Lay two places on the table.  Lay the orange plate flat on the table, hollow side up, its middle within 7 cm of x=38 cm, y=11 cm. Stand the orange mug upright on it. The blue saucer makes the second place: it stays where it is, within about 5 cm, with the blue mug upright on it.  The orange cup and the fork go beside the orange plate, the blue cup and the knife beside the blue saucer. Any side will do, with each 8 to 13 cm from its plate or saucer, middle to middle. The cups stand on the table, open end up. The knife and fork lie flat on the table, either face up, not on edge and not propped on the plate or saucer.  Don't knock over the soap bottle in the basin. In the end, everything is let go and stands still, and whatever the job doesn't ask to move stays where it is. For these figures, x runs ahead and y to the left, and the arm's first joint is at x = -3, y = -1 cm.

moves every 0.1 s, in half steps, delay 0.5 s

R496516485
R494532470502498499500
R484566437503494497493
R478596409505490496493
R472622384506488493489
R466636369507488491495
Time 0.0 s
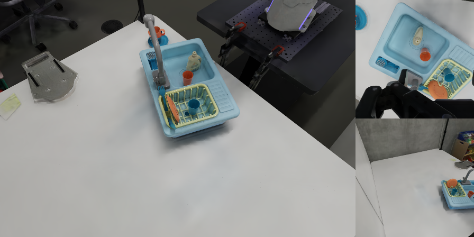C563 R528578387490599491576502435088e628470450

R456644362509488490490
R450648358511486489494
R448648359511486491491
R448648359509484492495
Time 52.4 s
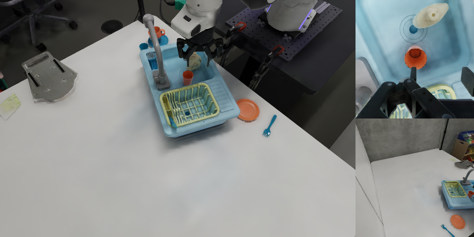C563 R517631368503600502600497499064e576477408

R466518493496492506500
R468516492496492506500
R468514492496494506500
R468514492496494506500
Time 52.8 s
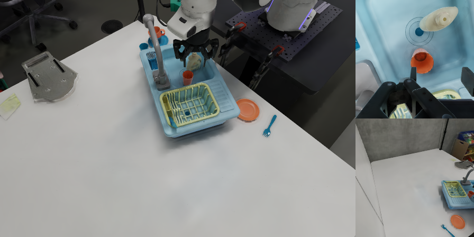C563 R515633369503600502600497501064e574478408

R473514494497496503500
R484512494
R492508492
R499502494
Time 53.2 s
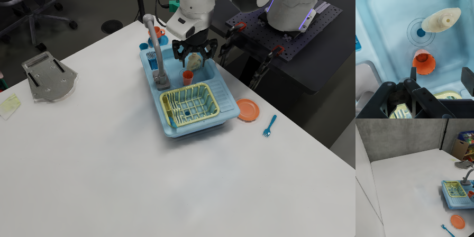C563 R514633369502600501600498502064e573479408

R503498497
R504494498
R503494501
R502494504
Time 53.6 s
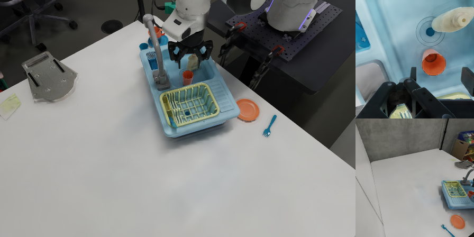C563 R510636369501600500600499503064e570480407

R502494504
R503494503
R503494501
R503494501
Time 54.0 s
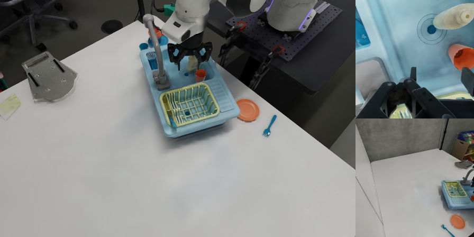C563 R510636368501600500600499504064e570481407

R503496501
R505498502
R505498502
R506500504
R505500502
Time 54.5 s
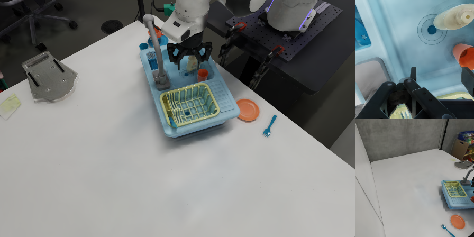C563 R510636368501600500600499504064e570481407

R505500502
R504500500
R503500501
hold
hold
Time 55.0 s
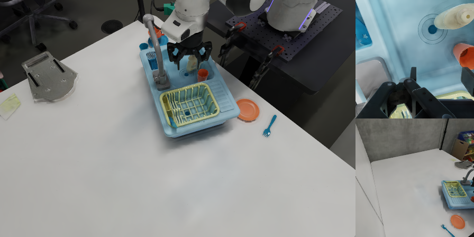C563 R510635368501600500600499504064e570480407

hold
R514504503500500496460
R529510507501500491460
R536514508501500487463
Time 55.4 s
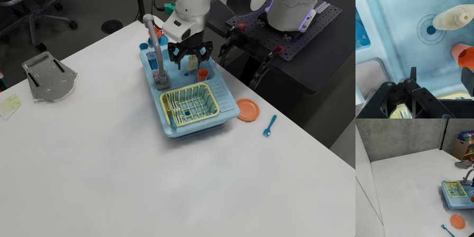C563 R511635368501600500600499504064e570480407

R539514509500500485472
R534512507498500486481
R528512505499500487491
R521510504498500490500
R518508501498500490500
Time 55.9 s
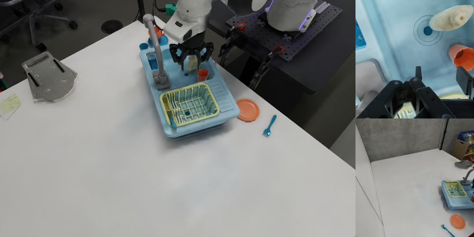C563 R514636369503600501600497504043e570480408

R513508501496498491500
R511508500497498493500
R506506499498498494500
R506506498
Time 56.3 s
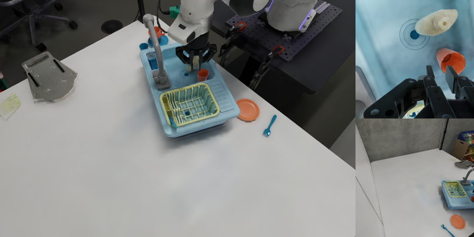C563 R518638371508600502600492503024e570480408

R503506497
R503504497
R503504497
R501504497
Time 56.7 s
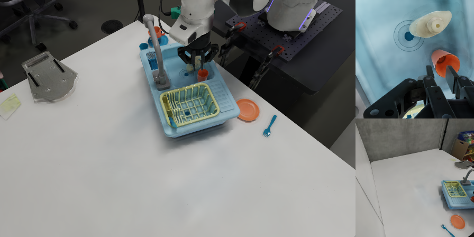C563 R520638371510599502599490503024e570480409

R499504498
R497504499
R497504497
R497504497
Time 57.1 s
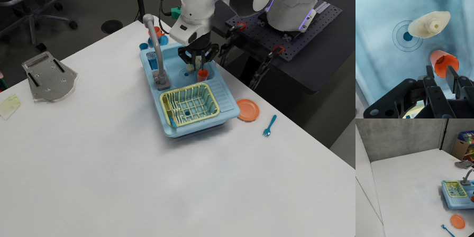C563 R520638371511599501599489504024e570480409

R497504497
R497504497
R497502497
hold
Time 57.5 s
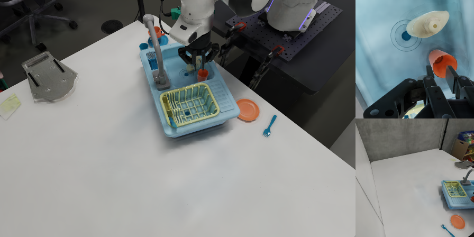C563 R520638371512599501599488504024e569480409

hold
hold
hold
hold
R503514501
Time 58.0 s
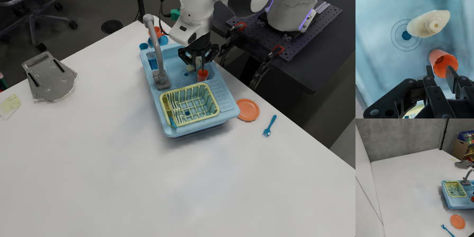C563 R520639371512599501599488504024e569481408

R503530503
R503538503
R500542500
R495538498
R492532497
R490524498
R490518498498500505500
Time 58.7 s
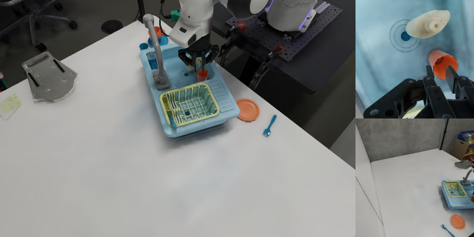C563 R522642371514599502599486504024e567482407

R490512498498500505500
R488508498498500505500
R488506498496500506500
R490504498496500506500
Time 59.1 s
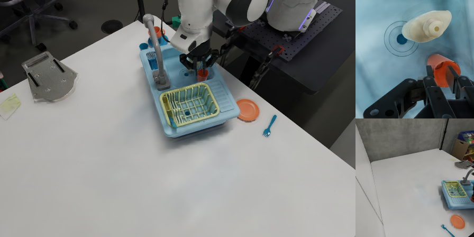C563 R522646371515599502599485504024e565484406

R490504498498500505500
R492504497498500505500
R495504498498500505476
R497502499500500504476
